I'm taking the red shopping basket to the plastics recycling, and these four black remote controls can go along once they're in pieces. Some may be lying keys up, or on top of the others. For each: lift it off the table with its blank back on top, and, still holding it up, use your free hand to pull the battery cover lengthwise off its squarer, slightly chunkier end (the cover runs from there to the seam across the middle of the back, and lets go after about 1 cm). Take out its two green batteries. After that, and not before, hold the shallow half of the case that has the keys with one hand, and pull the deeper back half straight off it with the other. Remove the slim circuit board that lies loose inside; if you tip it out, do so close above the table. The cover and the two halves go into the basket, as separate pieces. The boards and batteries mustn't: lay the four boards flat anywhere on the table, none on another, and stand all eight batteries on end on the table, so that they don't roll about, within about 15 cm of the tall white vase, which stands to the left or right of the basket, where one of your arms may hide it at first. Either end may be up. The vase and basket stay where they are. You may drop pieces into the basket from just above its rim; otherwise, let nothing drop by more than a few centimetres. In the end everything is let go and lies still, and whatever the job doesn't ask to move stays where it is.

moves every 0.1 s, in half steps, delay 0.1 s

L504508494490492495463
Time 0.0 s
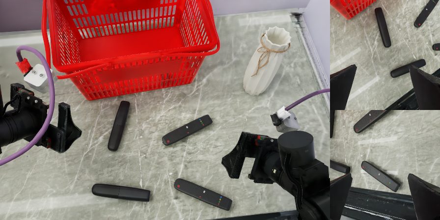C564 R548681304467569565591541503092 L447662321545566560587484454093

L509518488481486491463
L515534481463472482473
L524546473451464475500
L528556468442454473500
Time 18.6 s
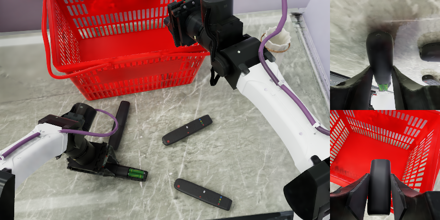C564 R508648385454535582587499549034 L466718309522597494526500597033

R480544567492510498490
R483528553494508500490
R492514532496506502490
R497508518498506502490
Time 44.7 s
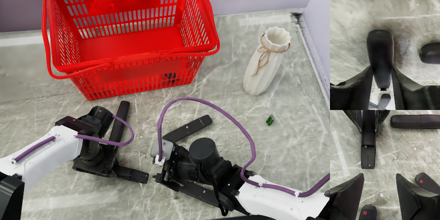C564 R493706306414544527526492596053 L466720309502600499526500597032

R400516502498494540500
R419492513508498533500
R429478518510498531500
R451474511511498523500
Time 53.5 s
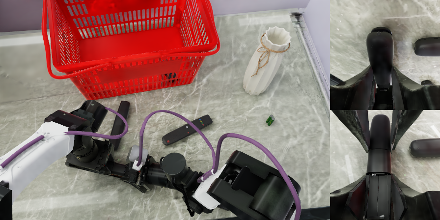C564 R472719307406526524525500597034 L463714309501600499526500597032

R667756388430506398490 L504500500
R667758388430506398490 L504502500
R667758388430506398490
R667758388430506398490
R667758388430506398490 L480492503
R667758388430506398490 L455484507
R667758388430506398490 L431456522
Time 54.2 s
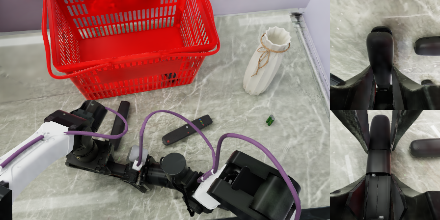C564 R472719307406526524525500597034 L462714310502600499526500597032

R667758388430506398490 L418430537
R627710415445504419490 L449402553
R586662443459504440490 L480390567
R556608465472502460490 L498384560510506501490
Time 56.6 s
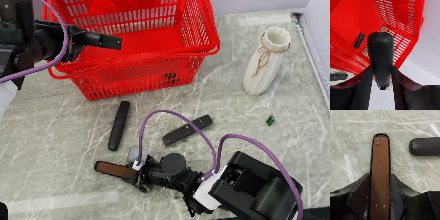C564 R472719307407527525526500597034 L453650373517564575514423562032

L513490581516496495490
L509484557516496495490
L506482540514496497490
L504482530514496497490
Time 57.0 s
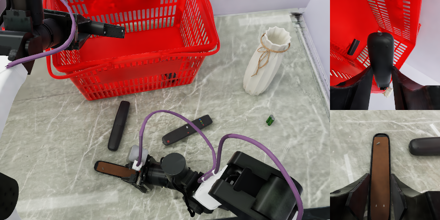C564 R472719307407527525526500597034 L454652381517563576513422561032

L504482528512498497490
L504488526512498497490
L504488526512498497490
L505490524510498497490
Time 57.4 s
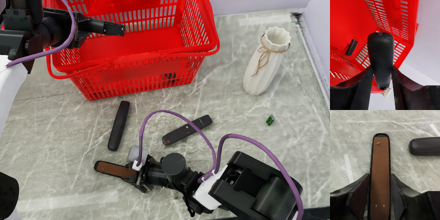C564 R472719307407527525526500597034 L454651382517561577513421560032

L503494518508498498490
L503496512
L502496506
L502496500
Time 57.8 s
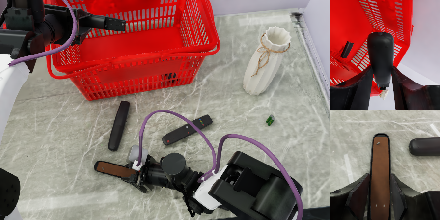C564 R472719307407527525526500597034 L455650385517558579512419557032

hold
hold
L500502496
hold
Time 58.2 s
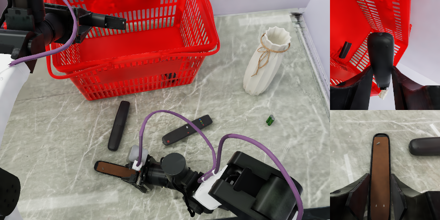C564 R472719307407527525526500597034 L455650385518557580511418556032

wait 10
L500502498498500500515
L500500498500500500515
L500500498500500500514
hold
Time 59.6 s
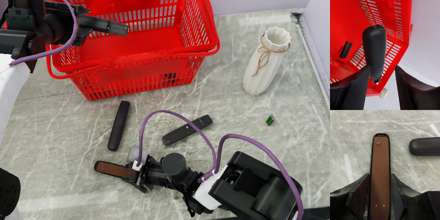C564 R472719307407527525526499597034 L455650385517558580512418557046

hold
hold
hold
L498500474494500500500
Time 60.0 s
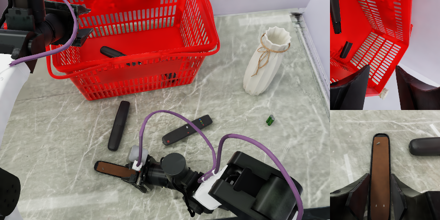C564 R472719307407527525526500597034 L455650385517558580512418557046

L495500446490500501500
L495500424484502501500
L493492411484502501500
L493488411484502501500
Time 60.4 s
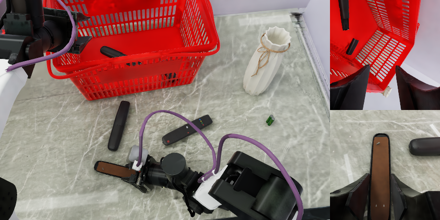C564 R472719307407527525525500597034 L454651379517562577512421561046

L495500412482502501500
L495512412478504501500
L497520412476504501500
L497520412474504500500
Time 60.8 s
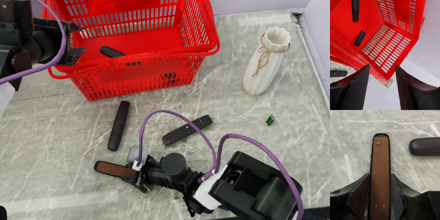C564 R472719307407527525525500597034 L453648367517566573513425565046

L497520412474504500500
L499526386468504502500
L498538360462506502500
L501554342454506503500
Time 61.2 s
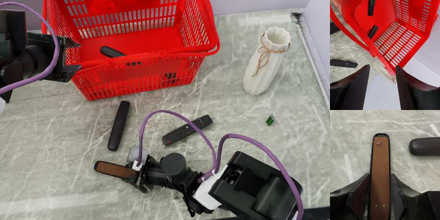C564 R472719307407527525525500597034 L452649354516573566514432572046

L504564336450506505500
L509586346446506507500
L512610356441504509500
L517634375439502510500
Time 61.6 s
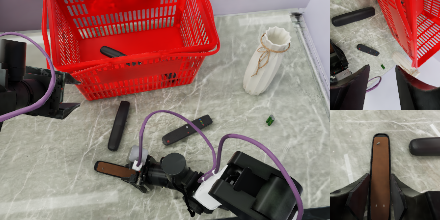C564 R472719307407527525525500597034 L453656332516584551518447583046

L518642393441500513500
L521648417447500515500
L522648433451498517500
L523652455455496517500
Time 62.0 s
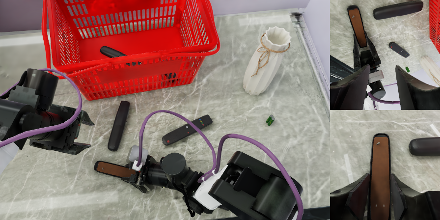C564 R472719307407527525525500597034 L457676316513596526524471593046

L526658473459496518500
L527656484465496516500
L531650488471496514500
L531628490481494511500
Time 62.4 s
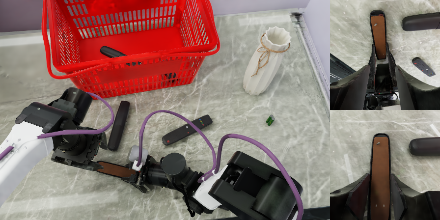C564 R472719307407527525525500597034 L463701310504600504528495596046

L529612492488494507500
L522586495494492504500
L516570497496492504500
L508548496496494504500
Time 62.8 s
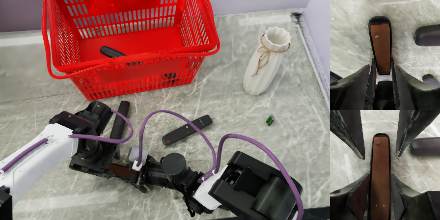C564 R472719307407527525525500597034 L467713309503600501528498596046

L500532494494494504500
L493522490492496506500
L489520485490496505500
L487520483490496507500
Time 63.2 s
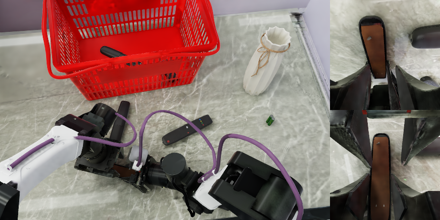C564 R472719307407527525525500597034 L469716310504600504527495596046

L487522483490496507500
L487520483490496505500
L489514483492498506500
L493506490494498504500
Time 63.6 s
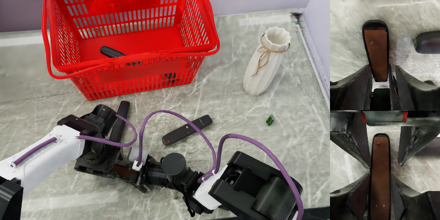C564 R472719307407527525525500597034 L468718309502600501526498597046

L496500494
L496500496
hold
hold
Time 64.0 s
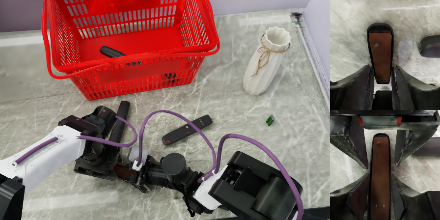C564 R472719307407527525525500597034 L468719308501600500525500597046

hold
L502498502
L502498504
L502498504
L502498504
L502498504
L502498504
L502498504
L502496504
L502496504
L502496504
L502496504
L502500504502500500488
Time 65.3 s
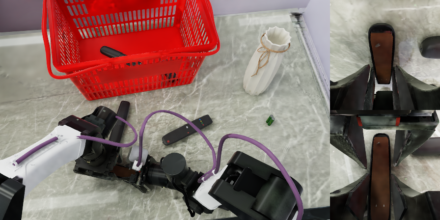C564 R472719307407527525525500597034 L468719308501600499525501597046

L500506502502500500488
L500508500500500500491
L498508498
L498508498
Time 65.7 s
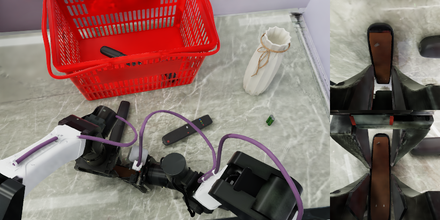C564 R472719307407527525525500597034 L468719308500600499525501597035

L498508498
L500506498
L500506498
L500506498
L500508498
L500510498
L500514498
L498512496
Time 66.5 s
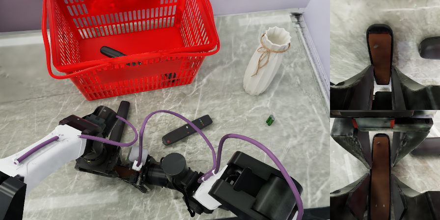C564 R472719307407527525525500597034 L468719309501600499525500597035

L496510494
L496508492
L496508492
L496508492
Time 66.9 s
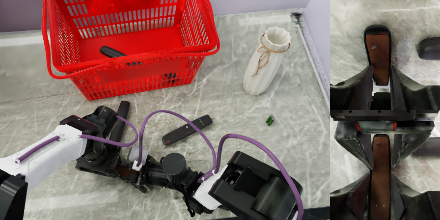C564 R472719307407527525525500597034 L468720309501600500525500597035

L496506492
L498504496
L498502496
L498502496
L498502496500500500489
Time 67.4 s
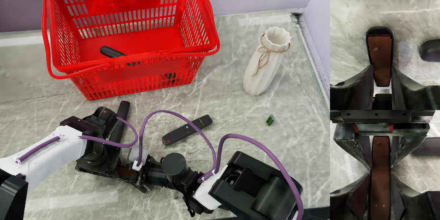C564 R472719307407527525525500597034 L468720309501600499525500597034

L498502496500500500489
L498502496500500502491
L498502496
L498502498
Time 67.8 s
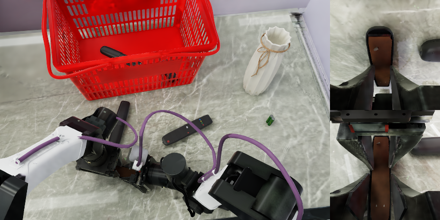C564 R472719307407527525525500597034 L468720309501600500525500597028

L498502498
L496502498500500502506
L496502498
L496502498
hold
L498502498
L498502498
hold
L498502498
R500500502500500500532 L496502498
R500500502500500500532 L496502498
R500498502500500500530 L498502498
L498502498
L498502498
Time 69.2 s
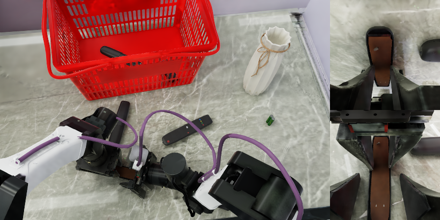C564 R472719307407527525526500597065 L468720309501600500525500597028

hold
L496502498
L498496498
L496490498
L496482498
L498476498
L490466501
L484456505
L461448510
L447442521
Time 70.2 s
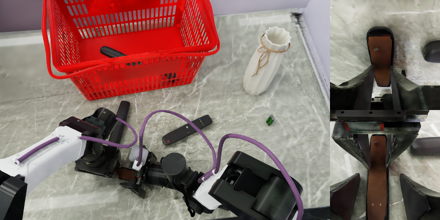C564 R472719307407527525526500597065 L467720307500600498525503597028

L436446532506502498500
L434452534508506496500
L444460531506508496500
L452464527506510498500
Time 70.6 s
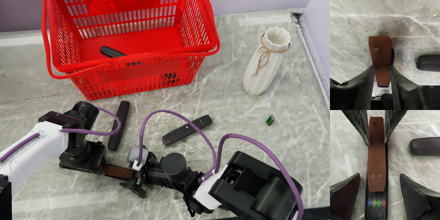C564 R472719307407527524525500597065 L456717310500600496522504598028

L467464524508510498500
L477464525508510496500
L487466521510508497500
L493466522510506497500
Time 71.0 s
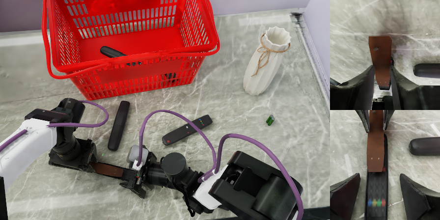C564 R472719307407527524525500597065 L450716311500600495523505597028

L499466520510506497500
L503466520510504497500
L503466520510504497500
L503466520510504497500
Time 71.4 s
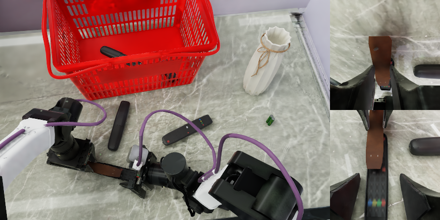C564 R472719307407527524525500597065 L450716311500600496525504597028

L503470518508502498500
L501480512
L500492502
L498502496
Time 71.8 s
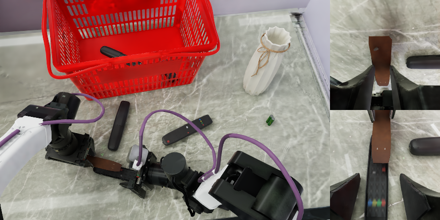C564 R472719307407527524525500597065 L450712314501600500526499597028

L500504496
hold
hold
hold
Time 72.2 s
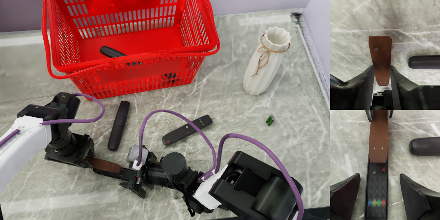C564 R472719307407527524525500597065 L450712313500600499526501597028

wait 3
R500498500500500500460 L482504501500502500500
R500498500500500500460 L464504502
R500498500500500500460 L432506504500504500500
R500498502500502502466 L408508503500506500500
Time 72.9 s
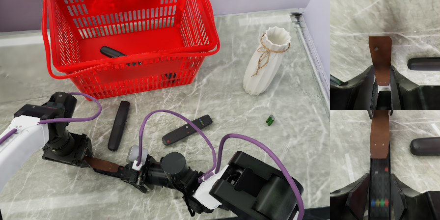C564 R472719307407527524525500597035 L447712313500600499525501597028

R500498502500502502466 L396510498500512500500
R500498502500502502466 L396512496500516500500
R508474498 L398514494500518500500
R516448497 L400516494500520500500
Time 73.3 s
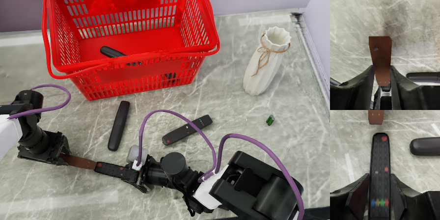C564 R472719307407527524525500597035 L431712315501600500524500597028

R532408498500504502490 L402518496500520500500
R544368501504506504490 L404518502500520500500
R557344517506512506490 L415512509502518502500
R567346526506518506490 L425506514504518502500
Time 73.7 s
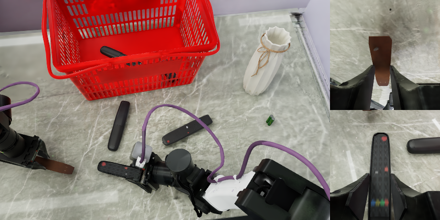C564 R477707306408530525526501596035 L415714313502600498527502596028

R578370529500524500490 L443506513504516502500
R585394527496526496490 L455506509502514502500
R586402533494528494490 L471512508502510502500
R582396543494530496490 L484518507502508500500
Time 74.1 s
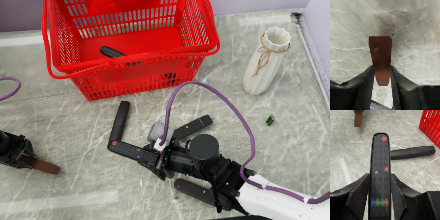C564 R489685310411528535537499593035 L407714314501600499532501595028

R575382561496532498490 L492526508502506500500
R570372570498534502490 L494532508
R567376580498536502490 L496536506
R567384584498536502490 L498538500
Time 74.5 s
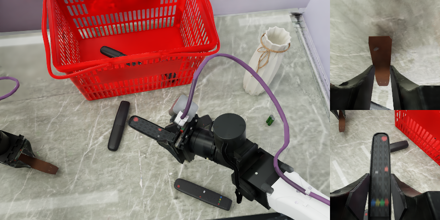C564 R502669318418531549551500586035 L406716315501600500534500594028

R558394600498536502490 L500536496
R551402613500538502490 L500532494
R536420630498538502490 L500526494
R528442642496538502490 L500522494
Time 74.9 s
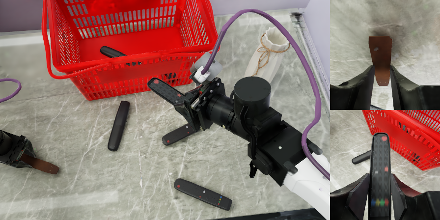C564 R512653333429533563566499575035 L405718316501600501534499594028

R521458650498538502490 L500520492
R517460655500540504490 L503518490
R509464659504538504490 L503518490
R502464662506538506490 L503516490
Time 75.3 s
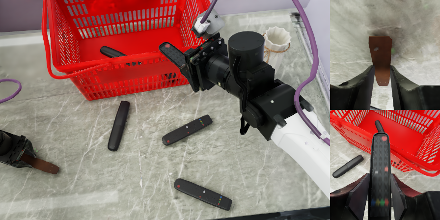C564 R515649354443538573578500562035 L405719316501600501534499594028

R496474664508536506490 L500510496
R494482664508534506490
R485496655508528506490
R477506645508522506490
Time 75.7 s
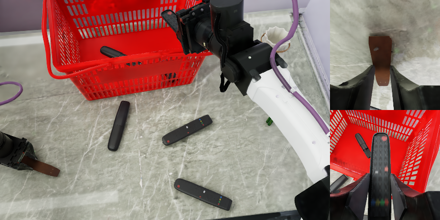C564 R514648378455539580587498549035 L405721315501600500535500594028

R473514621506514506490
R470518602506510506490
R475512579506506506490
R480506563508506508490
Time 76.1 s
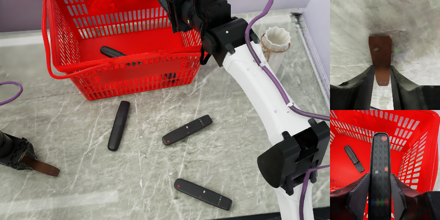C564 R509653396460539583590498544035 L405721315501600500535500594028

R490498539508504508490
R495490524506504508490
R499484516508504508490
R497474518510504509490
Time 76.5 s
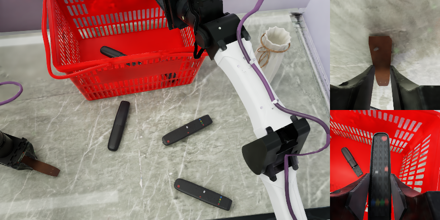C564 R508656400461540583590498544035 L405721315501600500535500594028

R497480518510504509490
R497474518512504509490
R497480518510504509490
R497486516508502506490
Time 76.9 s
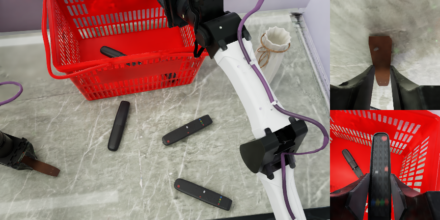C564 R508655400461540583590499543035 L405721315501600500535500594028

R497488514508502506490
R499490512508500504490
R500490506
R500494500
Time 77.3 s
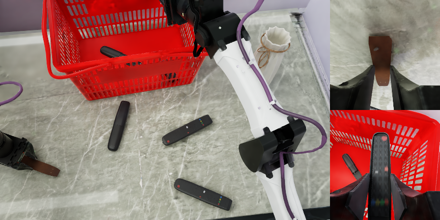C564 R507656403461537584591500542035 L405721315501600500535500594028

R500470492
R501452490508500502490
R503454488506500502490
R503458490
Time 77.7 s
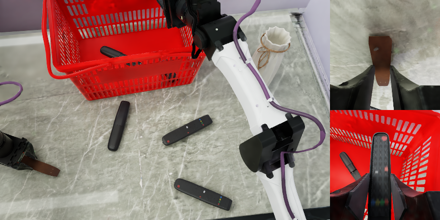C564 R507659404461538584591500542035 L405721315501600500535500594028

R501468490
R500486492
R500514494494500496490
R502530498492500496490
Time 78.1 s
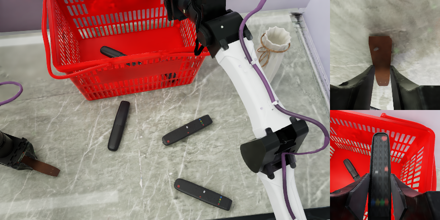C564 R508650403460532586591500542035 L405721315501600500535500594028

R500530500492500496490
R500528504
R498526504
R498522506
